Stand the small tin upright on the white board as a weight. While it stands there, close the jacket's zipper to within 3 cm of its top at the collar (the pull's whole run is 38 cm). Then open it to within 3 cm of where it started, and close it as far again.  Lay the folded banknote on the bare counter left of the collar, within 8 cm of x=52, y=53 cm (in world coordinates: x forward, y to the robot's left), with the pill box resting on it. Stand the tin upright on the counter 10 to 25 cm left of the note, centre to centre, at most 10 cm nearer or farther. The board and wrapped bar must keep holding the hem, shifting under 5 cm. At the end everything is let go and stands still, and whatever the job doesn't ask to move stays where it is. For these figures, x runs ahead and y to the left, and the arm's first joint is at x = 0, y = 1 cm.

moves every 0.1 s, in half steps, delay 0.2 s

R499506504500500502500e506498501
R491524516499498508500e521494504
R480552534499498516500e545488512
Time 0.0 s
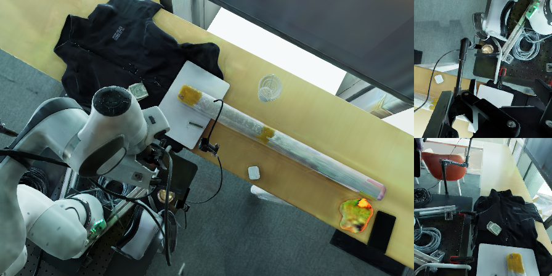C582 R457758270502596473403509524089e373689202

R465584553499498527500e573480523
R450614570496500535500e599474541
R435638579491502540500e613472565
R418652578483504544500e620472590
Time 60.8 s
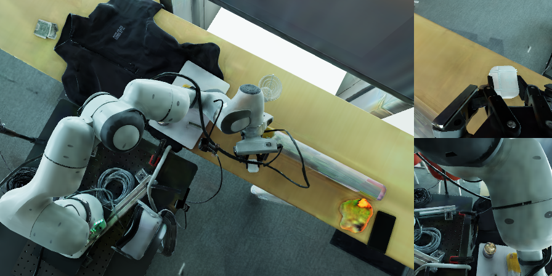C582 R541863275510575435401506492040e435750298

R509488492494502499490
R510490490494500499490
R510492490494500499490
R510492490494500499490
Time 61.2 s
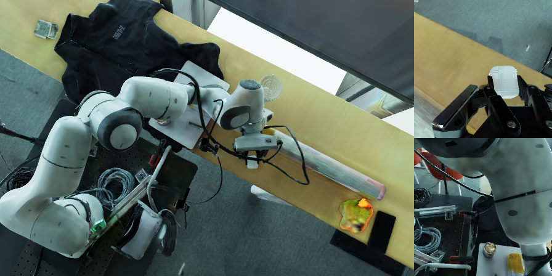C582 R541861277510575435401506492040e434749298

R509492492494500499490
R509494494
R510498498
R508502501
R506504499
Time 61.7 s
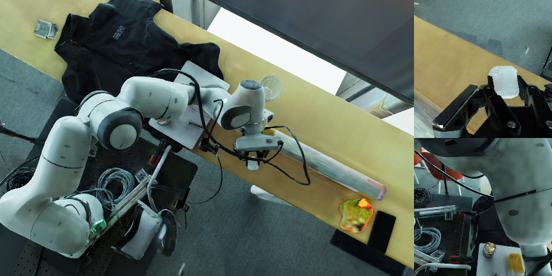C582 R541859275510574433400506492040e434749298

R506506499
R504506499
R502504500
hold
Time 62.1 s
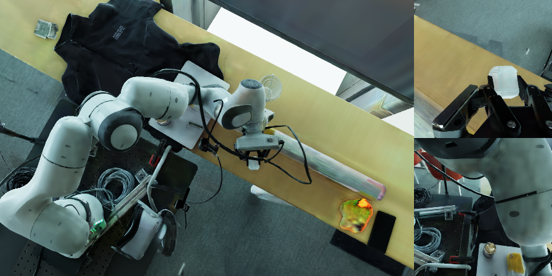C582 R542859275510574433401506492040e435749298

hold
hold
hold
hold
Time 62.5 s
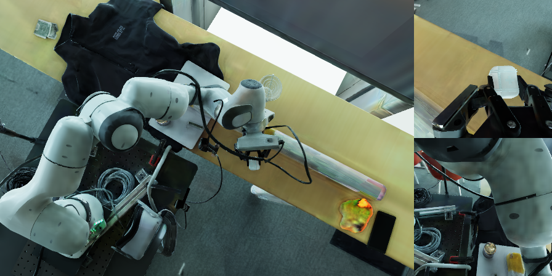C582 R542860275510573433401506492040e435750298

hold
R476492512
R454488525
R411476546
R371466564
R337454576
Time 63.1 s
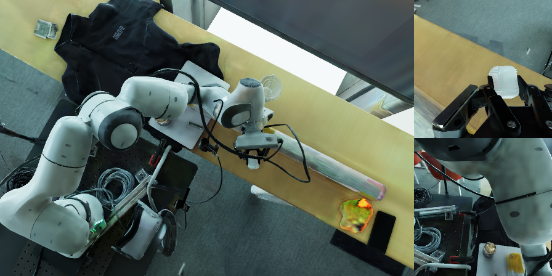C582 R541860277511573432401507492040e433749299

R316448582
R307446577
R306446571
R307448567505502503490
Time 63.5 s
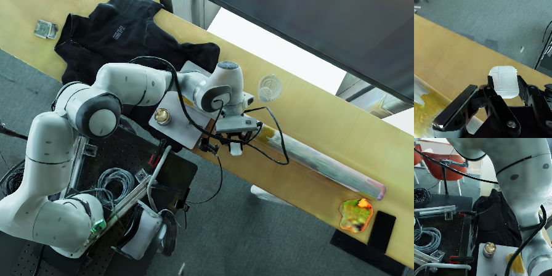C582 R519855293512572431401508491040e416741305

R310448564505502503490
R315452566505502503490
R317454567505502503490
R322464572505520505490
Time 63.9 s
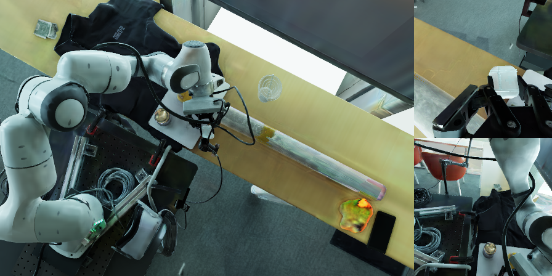C582 R496849305512572431401508491040e401732306

R325472578505538505490
R329488589507554507490
R337498602509564506490
R341502612507570505490
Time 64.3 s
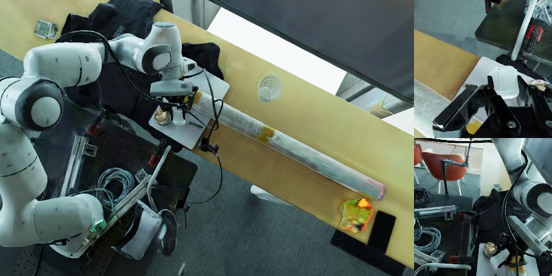C582 R470843317506571430400509501040e390726304

R345506619507572505490
R349510622505572505490
R351516622503570504490
R351518622503570504490
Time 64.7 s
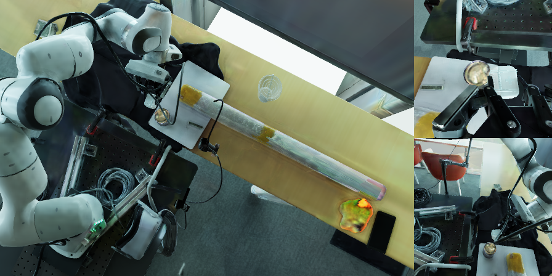C582 R445842333481574435407508535040e389727305

R349518622501570504490
R347516623501570504490
R347512623501570506490
R349510622503572506490
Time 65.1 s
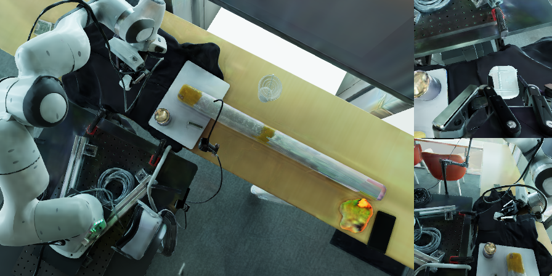C582 R422843351460574447425507566040e390729306

R349508622503572504490
R350510624502572502490
R345510623502572500490
R343512620502572500490
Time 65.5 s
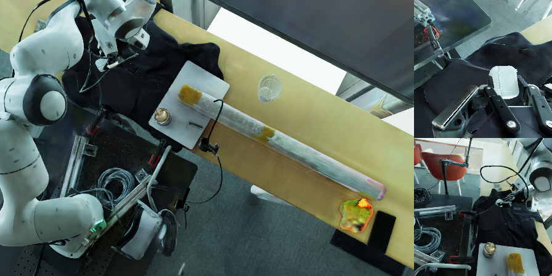C582 R400844369442573465453505588040e387730306

R344512613502574500490
R346522605502560502490
R349528596502546502490
R363536583502530502490
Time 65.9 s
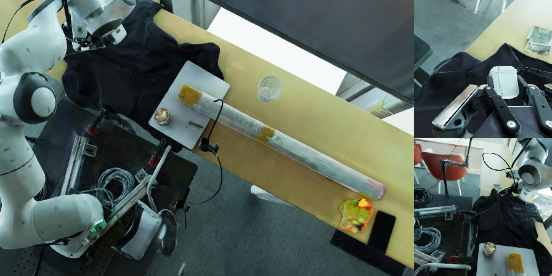C582 R376846389434574486485505599040e380731306

R378548581502518500490
R411550569502512500490
R436548560502510500490
R467538544502508500490
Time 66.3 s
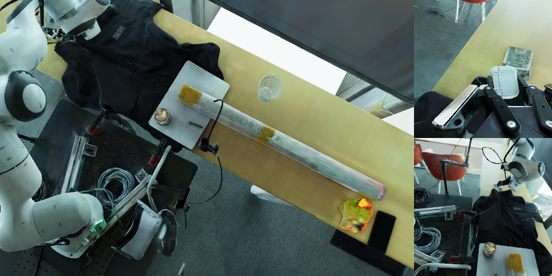C582 R354849400432573495497505600040e373734306

R488526533502508500490
R498516525504508499490
R502508520504508499490
R503506518504508501490
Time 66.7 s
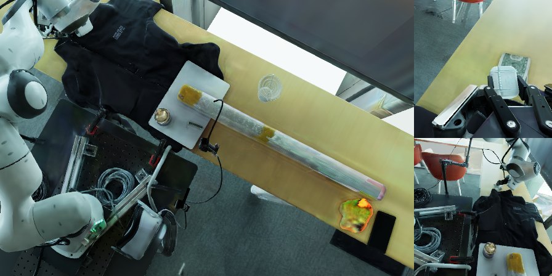C582 R347854404432574495498505600040e371740308

R503506516502508502490
R502508512
R499508506
R499506504
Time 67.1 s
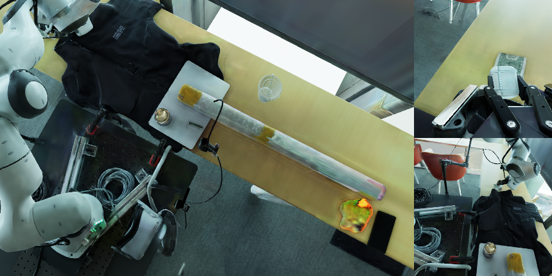C582 R348854406432573497500504600040e371741308

R496502501
hold
hold
hold
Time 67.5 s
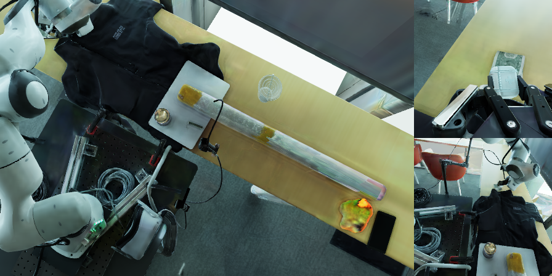C582 R348855406432573498502504600040e371742309

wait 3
R483506509
R465514519
R450524527
R446530530
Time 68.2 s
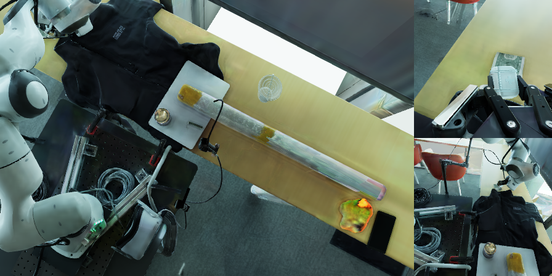C582 R347855407432573498502504600040e371742309

R452532529
R466536524
R475534519
R484528515
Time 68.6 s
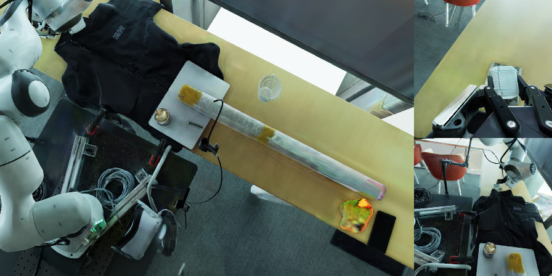C582 R338858411431573498502504600040e370747310

R490526510
R495524507
R497522507
R497524505
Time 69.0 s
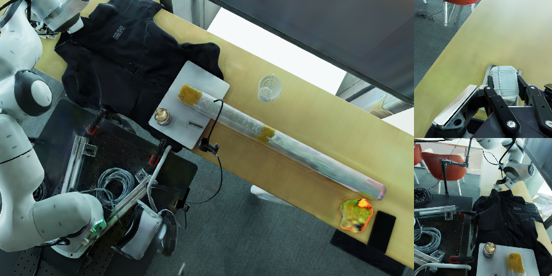C582 R337861412432573498502504600040e369751310

R499524504
R499524504
R499518504
R499512504
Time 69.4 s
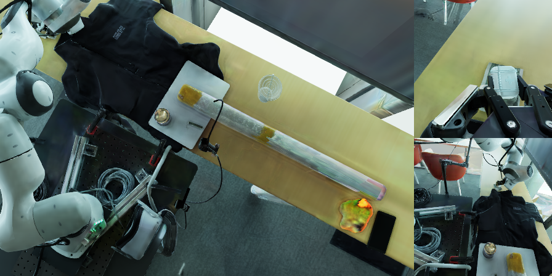C582 R336864412432573498502504600040e369753311

R499506504
R499504504
hold
hold
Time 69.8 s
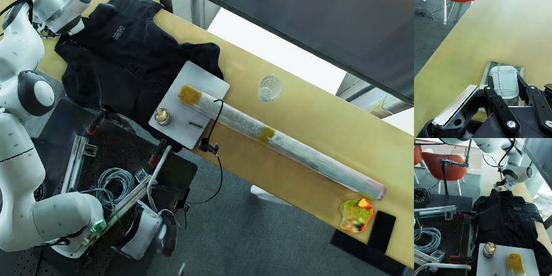C582 R336865412432573498502504600040e370755311

R500502500500498500532
R502500500500498500532
R502500498500498500531
R502500498500498500522
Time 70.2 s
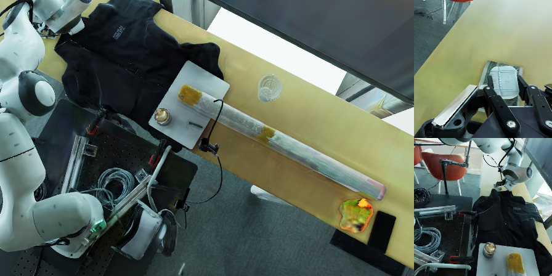C582 R336866413432573498502504600045e370756311

R501500496500498500514
R501500496500498500505
R499500496
R499500496
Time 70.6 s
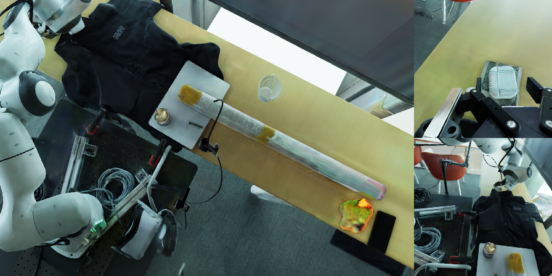C582 R336866413432573499502504600072e370756311

R499500496
R499500496
R499500496
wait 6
R508476497500498498500
R511452496500494498500
R527416489502490498516
R540384483501486496516
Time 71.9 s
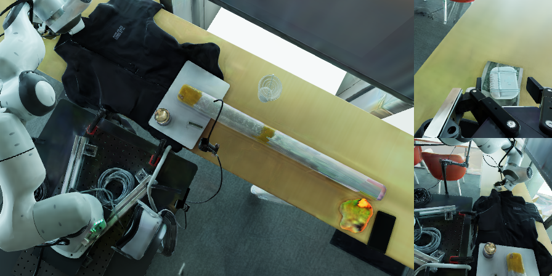C582 R336865413432573498500504600072e370755311

R574388460501482496514
R602406435501482496505
R630436410500482498500
R645456391500482500500
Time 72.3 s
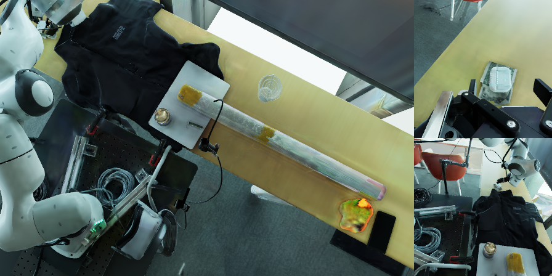C582 R343853412434575493492502600088e372749310

R649468380500480500500
R647470376500480500500
R640470373500480500500
R634470372502480500500
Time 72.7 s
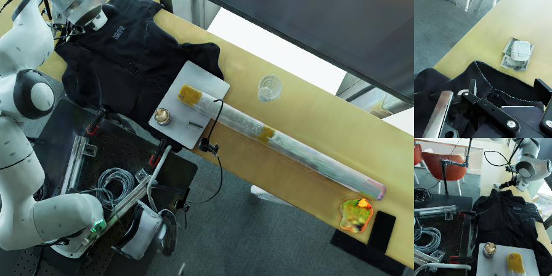C582 R366848400437576486481502598088e377739309

R629470371502480500500
R627470372502480500500
R628472374504480499500
R628472376504480501500
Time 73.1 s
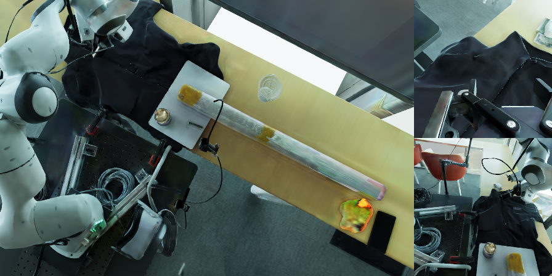C582 R392847381441578478468502595088e383731306

R628472376504480501500
R628472377504480501500
R627474380504478499500
R627474382504478499500
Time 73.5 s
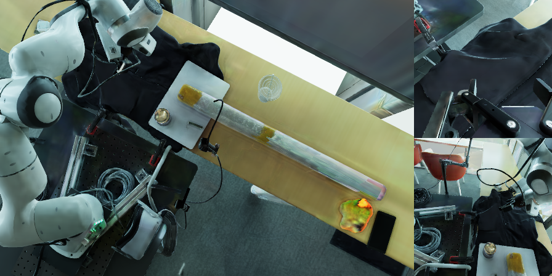C582 R414845364445579472458502591088e389726304

R626476384504478499500
R626476386504480499500
R626484388504482501500
R629490390504482501500
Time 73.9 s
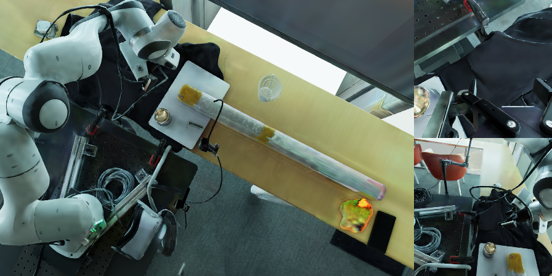C582 R433844348449579467448502586088e394725303

R619500402504488501500
R610510413502494502500
R584516436
R565520454
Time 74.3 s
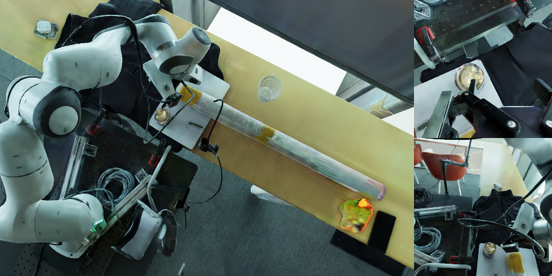C582 R453843332451580465442500581088e402724302

R540514477
R523508494499494494500
R513504504499494494500
R509500506499496494500
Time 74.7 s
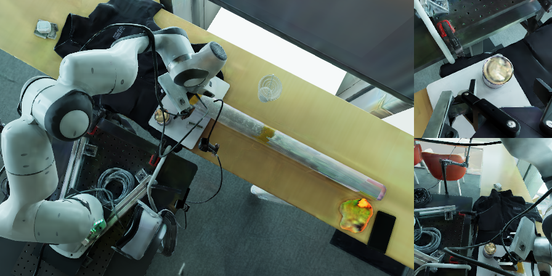C582 R462845324449579466443499582088e408726302

R509500506499496494500
R511500502499496494500
R509502503
R508502501
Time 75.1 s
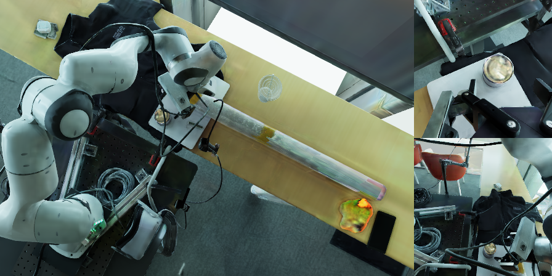C582 R463845325450579465441499581088e408726302

R506502501
R504502499
hold
hold
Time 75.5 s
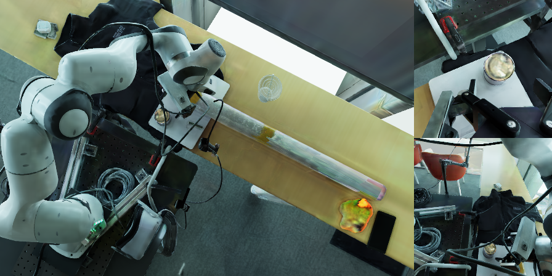C582 R463845325452580464440500580088e407726302

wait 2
R489514494
R481528487
R472542481
R466550478
R464544482
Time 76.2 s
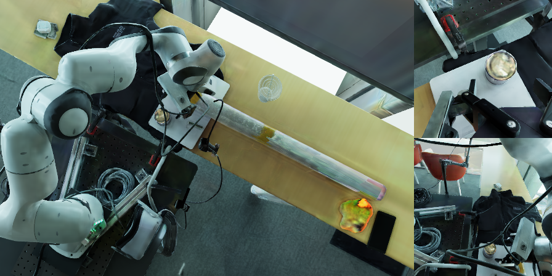C582 R464847324453580463440502580088e407727303

R465540486505504503500
R468532491507504505500
R470526493509504504500
R475522494509504504500
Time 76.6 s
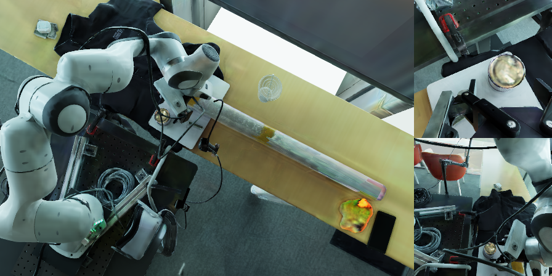C582 R461853321454580461440504580088e405729304

R475518496507504505500
R475518498507502505500
R475520498507502505500
R475522498507502505500
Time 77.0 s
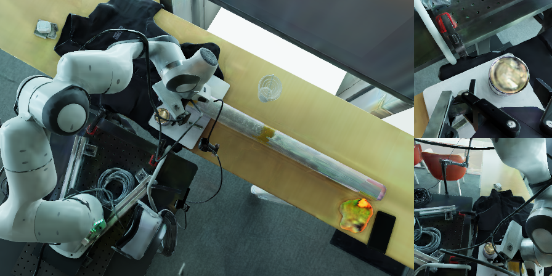C582 R459856320454580461440504580088e404729304

R477518498507502505500
R480514500507502505500
R482510501507504505500
R482508503507504503500
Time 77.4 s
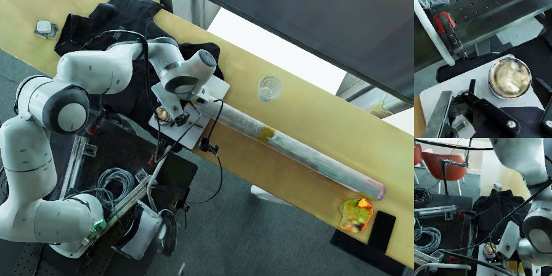C582 R458858319454580461440504580088e404730304

R485506505507504503500
R486504502507502503500
R488500502
R492496501504500501462
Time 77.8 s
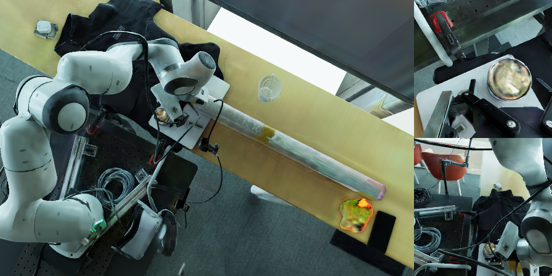C582 R457859319453580463441502580088e404730304

R494494503502500502462
R496492503502502502466
R497492505502502502475
R498494502500502500484
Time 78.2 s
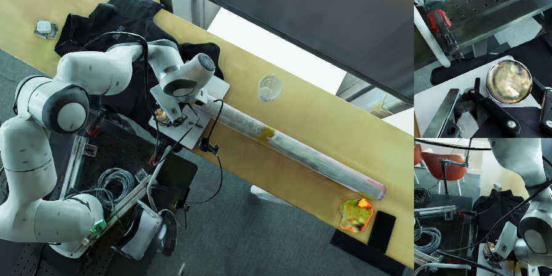C582 R456860319452580464440501580071e404729304

R500496500500500500490
R500498500500500500490
R502498500500500500490
hold
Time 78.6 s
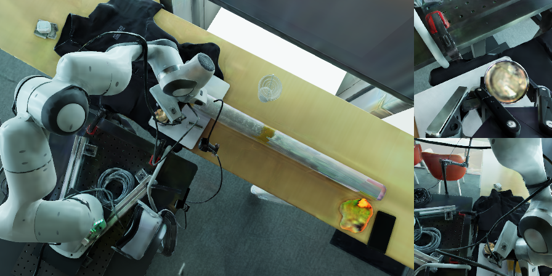C582 R456859319452580465441500581061e404728304

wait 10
R495476505498504500490
R488452510498510500490
R466424526498518500490
R444400538498526500490
R404414564496532501490
R371438584496536503490
R345466601498538502490
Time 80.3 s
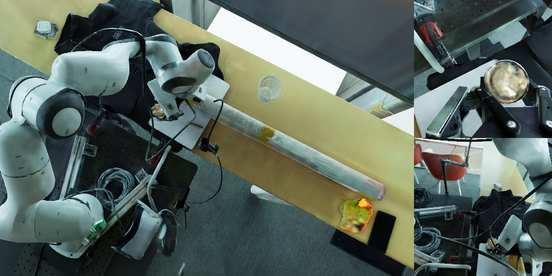C582 R451849325449581470449500586061e401722301

R338488604496538503490
R338502606496540501490
R345506609498540498490
R351506610498542498490
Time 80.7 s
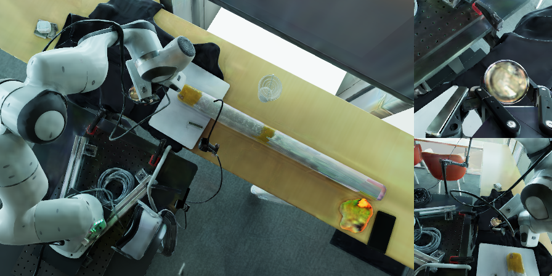C582 R431844340444580478463499593061e394716298

R353504610498542498490
R355502611498542500490
R355502611498542500490
R355502611498542500490
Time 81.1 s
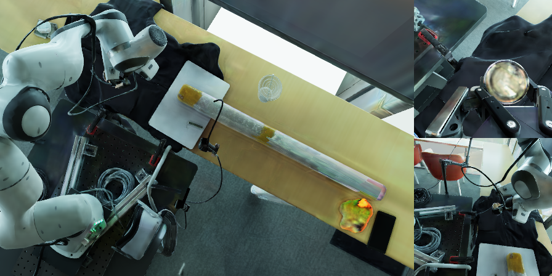C582 R408845357441580488480500598061e384714297

R356502613498542500490
R356502617498540500490
R357504621498540498490
R358506625498540498490
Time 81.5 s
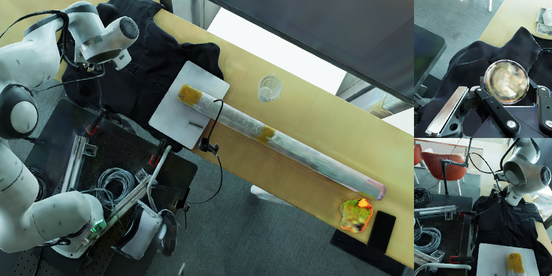C582 R385845373440580500500500600061e376714295

R358512627498540498490
R360520629498540498490
R360528629498538498490
R358538627498534498490
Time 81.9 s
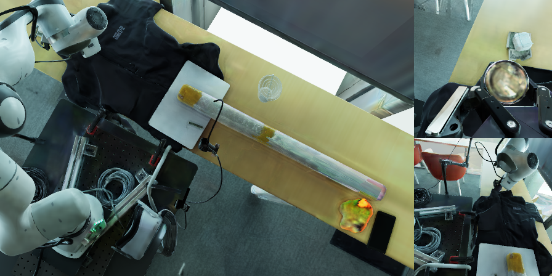C582 R362842390441580512519499598061e368716294

R354544626498530498490
R349550622498520498490
R343556622498512498490
R344560617498506498490
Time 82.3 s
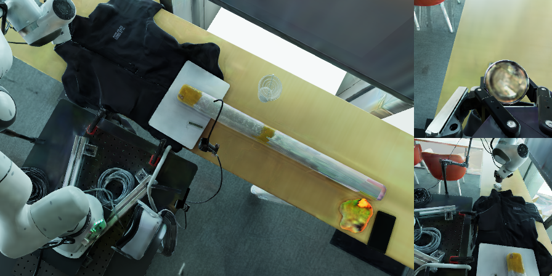C582 R340841406444580521535500594061e360723296

R345564613
R374588592
R399610573
R435628546
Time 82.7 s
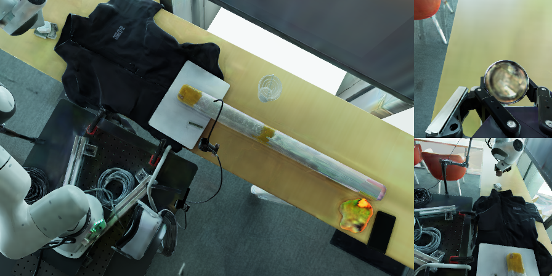C582 R318843421444579523539500592061e354737301

R461634529
R477616516
R482594511
R479564506
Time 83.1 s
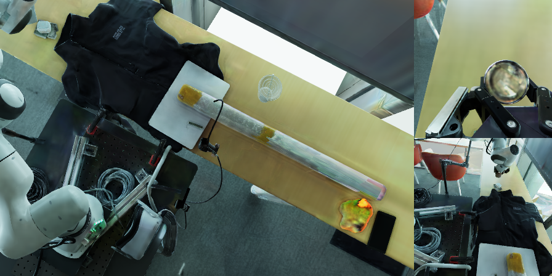C582 R310855428446581523539500592061e353754305

R476544502
R475534498
R477532494
R478534492
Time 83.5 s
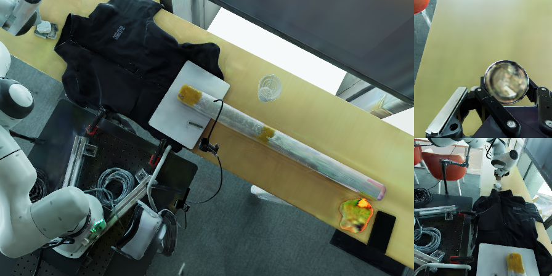C582 R311861430446581524539499592061e354761306

R480538489
R482536489498498500528
R486528492498498500528
R491514497500500500527
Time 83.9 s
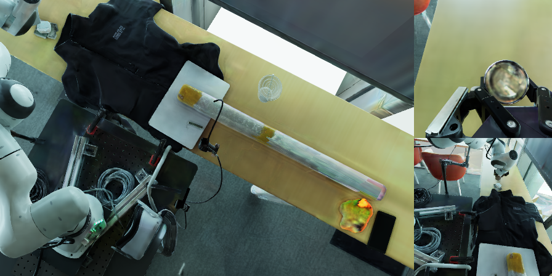C582 R309862430445580523539500592061e354763306

R496502501500500502518
R502498502500500502509
R504496501
R504498499
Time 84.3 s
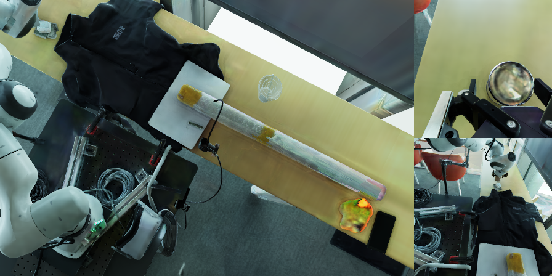C582 R307865429445581523538500592088e354766306

R504500497
R501500496
R501500496
R501500494
